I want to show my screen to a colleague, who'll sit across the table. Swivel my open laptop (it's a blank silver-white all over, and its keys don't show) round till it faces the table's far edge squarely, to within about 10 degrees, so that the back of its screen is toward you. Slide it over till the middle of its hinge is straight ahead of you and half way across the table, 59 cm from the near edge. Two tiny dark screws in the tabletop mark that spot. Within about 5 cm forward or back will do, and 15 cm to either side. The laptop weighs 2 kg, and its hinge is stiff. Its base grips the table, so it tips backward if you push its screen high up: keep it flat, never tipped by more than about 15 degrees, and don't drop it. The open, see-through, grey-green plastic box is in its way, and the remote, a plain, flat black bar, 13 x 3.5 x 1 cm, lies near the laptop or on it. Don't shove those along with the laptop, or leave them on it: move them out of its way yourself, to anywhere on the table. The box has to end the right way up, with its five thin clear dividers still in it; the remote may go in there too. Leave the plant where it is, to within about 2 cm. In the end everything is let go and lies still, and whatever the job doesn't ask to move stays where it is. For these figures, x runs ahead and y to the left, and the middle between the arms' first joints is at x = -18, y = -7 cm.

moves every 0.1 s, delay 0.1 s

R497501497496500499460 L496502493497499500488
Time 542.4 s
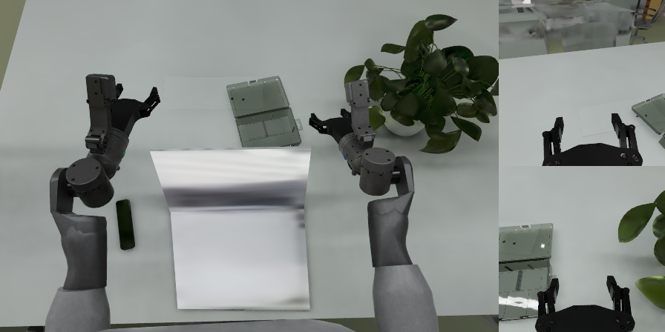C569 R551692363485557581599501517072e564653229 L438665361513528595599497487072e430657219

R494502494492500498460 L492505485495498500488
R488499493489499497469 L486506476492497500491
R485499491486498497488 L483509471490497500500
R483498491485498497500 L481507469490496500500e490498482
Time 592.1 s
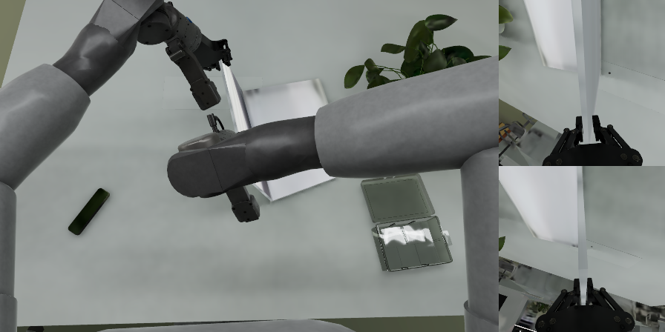C569 R495664333515582556407530481009e549562287 L486662375541587528413547483015e421596285

R500471505 L505468504
R500474505 L505471504
R500480505 L505476504
R500487504 L505484503
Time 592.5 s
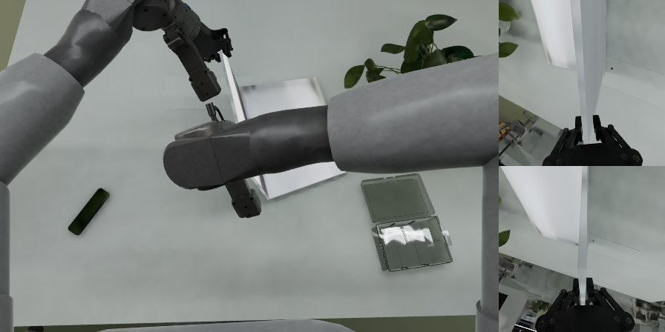C569 R495657333515582556407530481010e551558285 L486655375541587528413547483017e420593285

R500492504e498492497 L504488503
R500493504e498493497 L504490503
R500494504 L504490503
R500494504 L504490503
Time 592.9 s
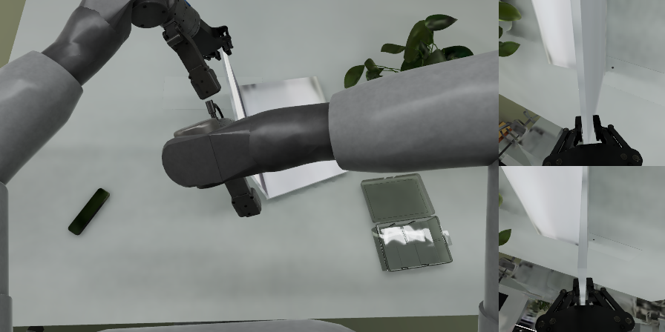C569 R495655333515582556406530481010e550556285 L486653375541587529413547483017e420593285

R500494504 L504491503
R500495503 L504492502
R500497502 L503495501
L503497500
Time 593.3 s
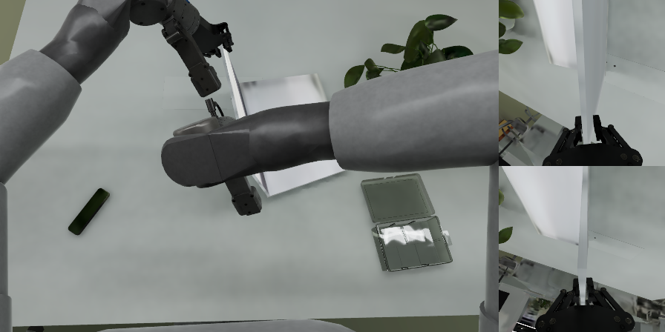C569 R496654334515581557407531482011e550556284 L487652376542586529414548483018e420592285

L503498500
L502499499
L502499499
L502499499
L502500499
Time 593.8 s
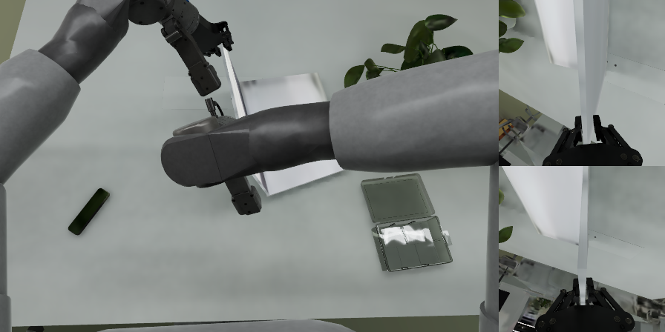C569 R495654334515581557407531482011e550556284 L487651376543585530414549483018e420592285

L502500499
R499500501500499500490 L499500500500499500490
R499500503500497500490 L496500501500498500490
R499500506499493500490 L490500503499494500490
R500500509499490500490 L485501504499490500490
R503501513500488500490 L482501505500487500490
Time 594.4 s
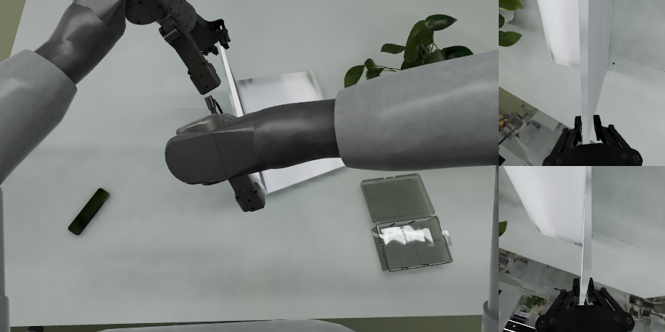C569 R495654335512581558408530477011e551555284 L485651377541585531415549479018e419592285

R504502514500486500490 L481501504500486500490
R506501515500485500490 L483501503500486500490
R507501515499486500490 L485502503499486500490
R508501515499486500490e524505500 L487502502499486500490
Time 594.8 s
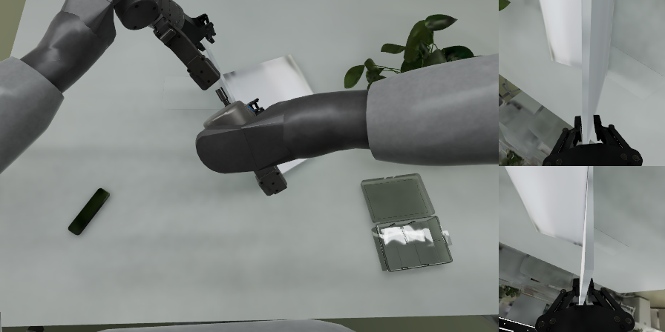C569 R495654341498581559416530456011e559554283 L476651380533585541423549460019e414593283

R507501516500486500490e525508500 L487501502500486501490
R507501517500487501490 L488501501500486501490
R506501517499487501490 L489502500500485501490
R508501519499486500490 L491501500500486500490
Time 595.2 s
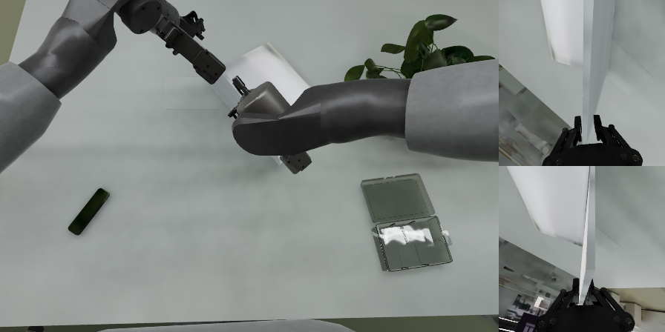C569 R498654348486581557427530438011e567556283 L470651382523585547434549444019e412594283

R508500520500486500490e518508498 L493500500500486500490
R509499521500487501490e519511499 L495499500500486500490
R508500520499487502490 L496500500500486501490
R507500520499486501490 L497501499500487501490
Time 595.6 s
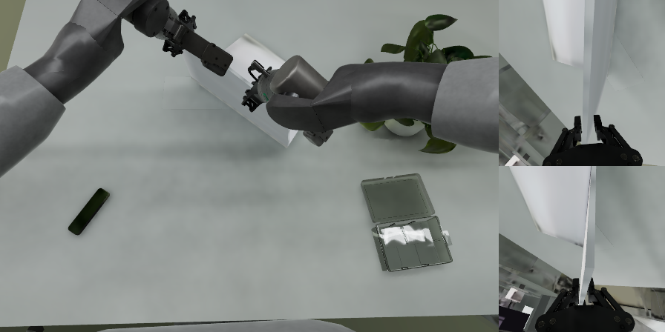C569 R501654354476581553441531426012e573557282 L467651382514585550447549431019e412594282

R506500521500486501490 L498500500500487501490
R506500521500486501490e507514502 L499500499500486501490
R506500522500486501490e507518504 L500500499500486501490
R504500521499487503490 L501499500501486502490e513491506
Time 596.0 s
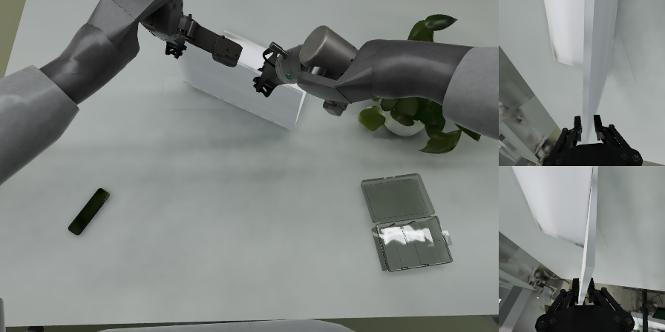C569 R505654363464582545461531413012e575560282 L465651382502586551465549420020e416594284

R502500520499486503490 L500500499501486502490e515489506
R500499521500485502490 L500498500501487502490
R499498522500485501490 L500498501501486502490
R498502521500486502490e485528510 L501502500500486502490
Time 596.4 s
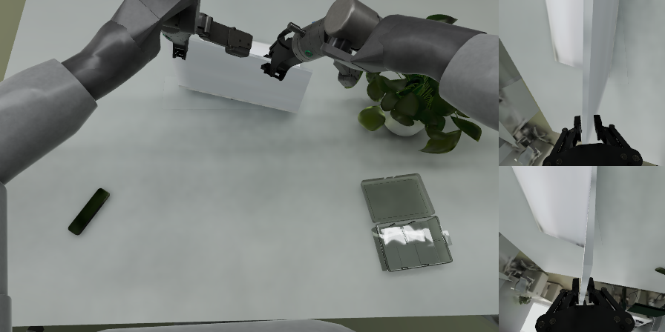C569 R508654372455582536480530407012e573566284 L465651381492586551484549414020e421592286

R497507520500486502490e481535511 L502506500500487502490
R494510511499490503490 L500508499501491502490
R492510504499494502490 L499510498501494502490e508498502
R491511496499497502490 L499511495501498503490e502497501
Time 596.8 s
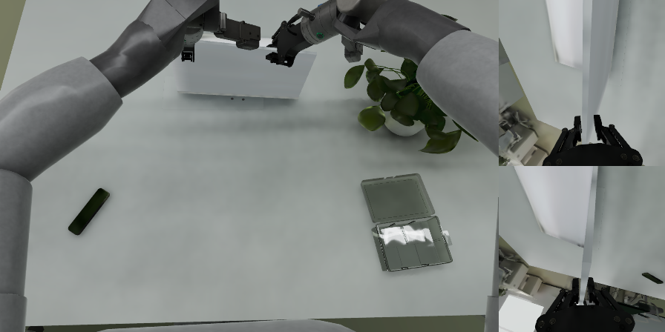C569 R511657379450582528496531405012e568576288 L466654380484586548499549413020e427593287

R491511491499499503490 L497510494500500504490
R491510489 L497511493
R493510489 L498512492
R493511489 L498512492
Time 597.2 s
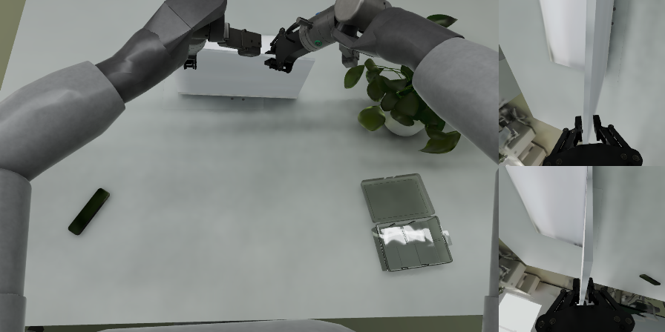C569 R510660377449581528497531405011e568577288 L466657378482586548500549413017e427592287

R494511489 L499512492
R494508491e505506499 L498509495
R494507492e505507499 L498508496
R493506492 L497507496
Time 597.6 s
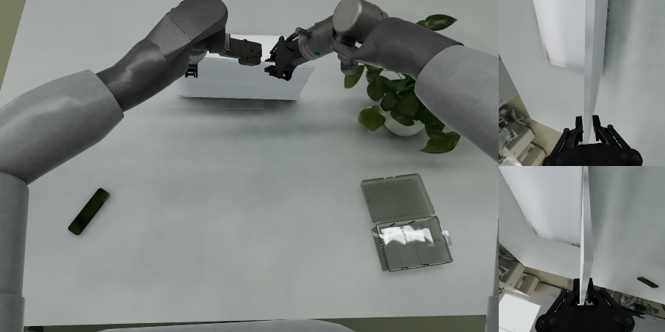C569 R510663375449581528497531405010e570578287 L466660376482586548500549413016e426594287

R492507491 L497508496e496498499
R493505492 L497506497e497497500
R492504492 L495505498
R492505491 L495506497
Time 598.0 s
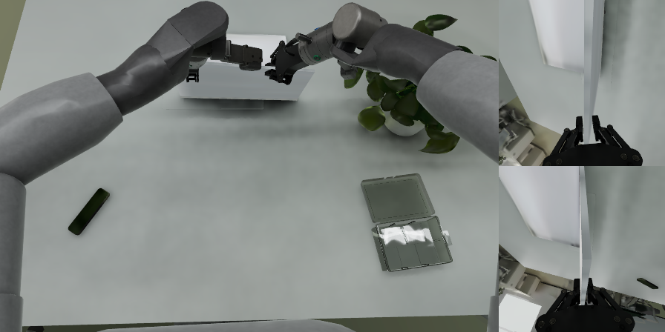C569 R510665374449581528497531405009e572579287 L466662374482586548499549413015e425594287

R492504492 L495505498
R492503493 L495504499
R492502494 L495503500
R492502494 L495503499
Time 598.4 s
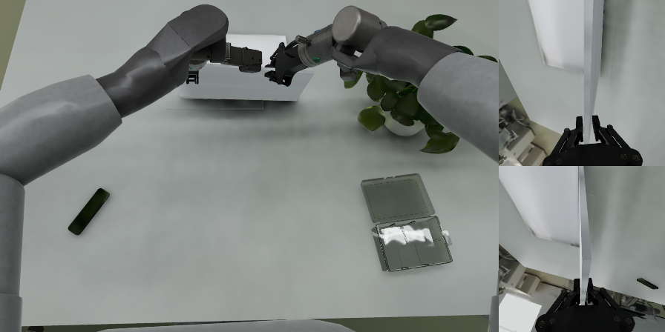C569 R510666374449581529497531405009e572579287 L466663374482586548499549413015e424594286

R492503493 L496503499
R492502493 L496503500
R492502494 L496503500
R493502494 L496503500
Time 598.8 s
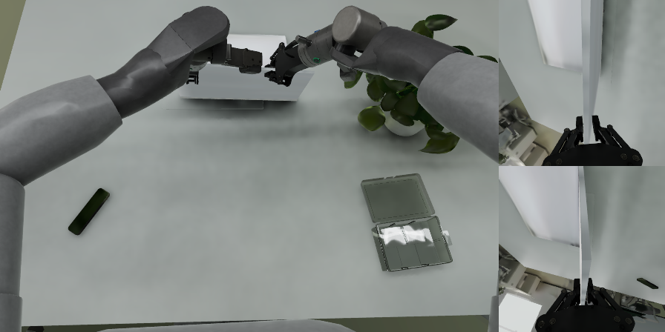C569 R510666374449581529496531405009e572579287 L466663374482585549498549413015e424594286

R493502494498499501540 L497502500500500500534
R492502494498499501540 L497502500500500500534
R496504495499499500533 L497503498499500500528
R503505498499500499513 L501502498499500500510
R504504499 L501502498
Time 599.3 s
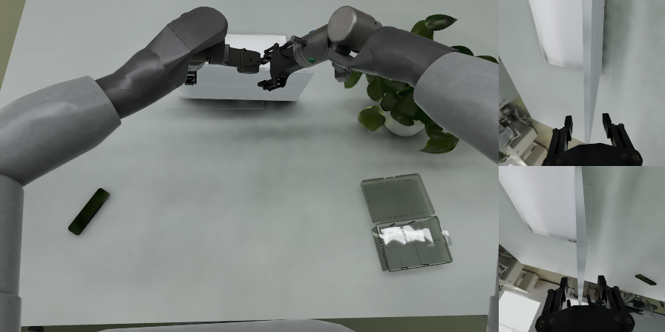C569 R507665372447580527498531405046e571579287 L465663374481585549498550413046e424594286

R503503500
R501502500
hold
R504495498 L502493496
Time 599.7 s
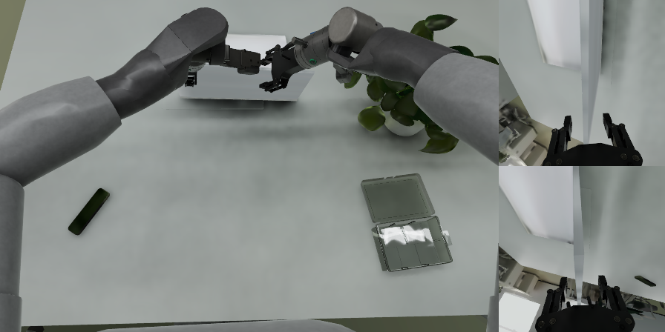C569 R508666372448581527497530405047e572579287 L465663374481585549498549413048e424594286

R507489496 L504485492
R514476491 L502472484501500500512
R518468485 L500465477501500500512
R515468481501500501513 L493469475501501500508
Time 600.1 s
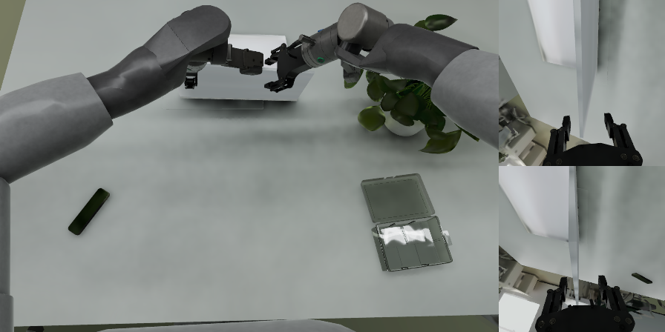C569 R512661369448581526497529404047e577575285 L466657368481586548498549413055e421590286

R509473477501500501513 L488475476
R503481477500500500508 L485483479e477478491
R501486482 L488488484e483480492
R499491486e513497492 L488490489
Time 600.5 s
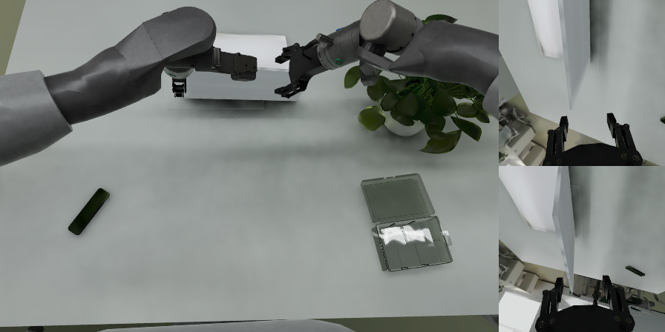C569 R515652360448581527497529404059e586567279 L462648359482586548498549413059e412583283

R500493490e512499493 L491492490
R498494493 L495494493
R499495494 L496496495
R500495495 L495496495
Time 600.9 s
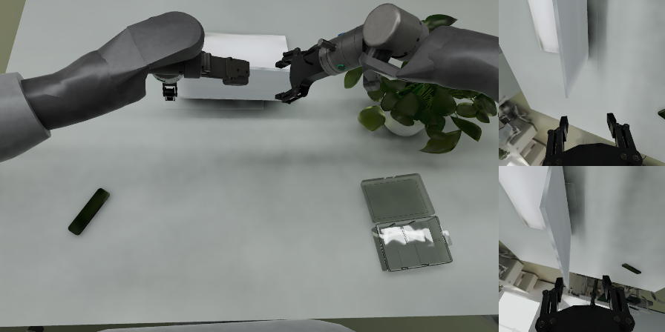C569 R515650356448581526497529404059e590566276 L459646355482585549498549413059e408579281

R500495495 L495496494e496488496
R500495496 L495496495e496487496
R500495496 L494494497
R500496497 L495496497
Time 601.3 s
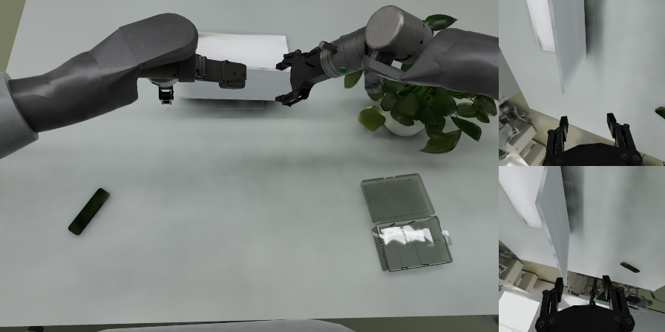C569 R515649354448581526497529404059e591565275 L458645353482585549498549413059e406576280

R500497498 L498497498
L499498500
hold
hold
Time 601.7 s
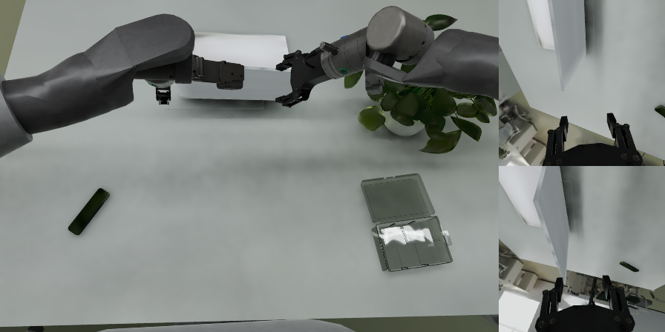C569 R515648353448581526497529404059e592564275 L457644352482585549497549413059e405575279

hold
hold
hold
hold
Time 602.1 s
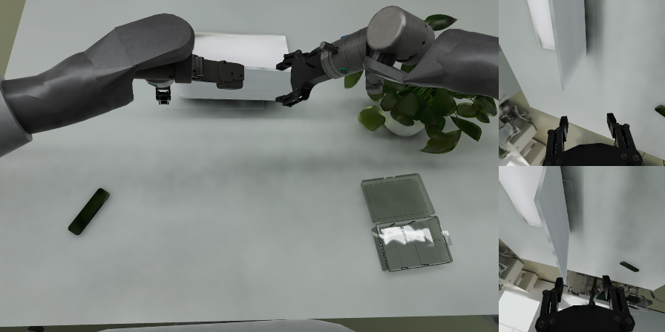C569 R515648353448581527497530405059e592564274 L457644352482585549497549413059e405575279

hold
hold
hold
hold
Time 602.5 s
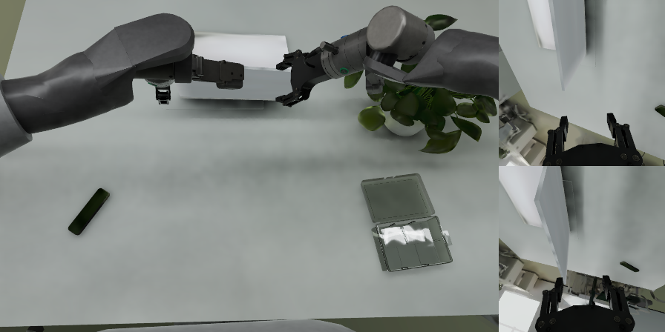C569 R515648353448581527497530405059e592564274 L457644352481585549498549413059e405575279

hold
hold
hold
hold
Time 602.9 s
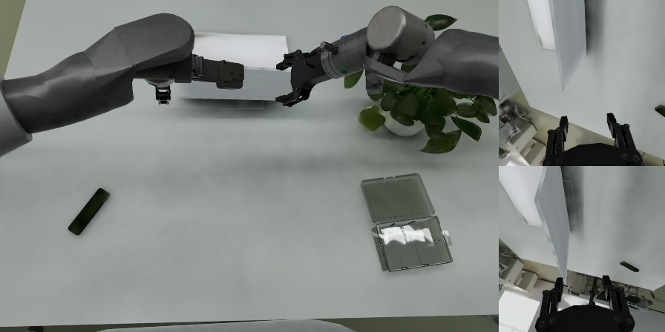C569 R515648353448581527497530405059e592564274 L457644352481585549498549413059e405575279

done
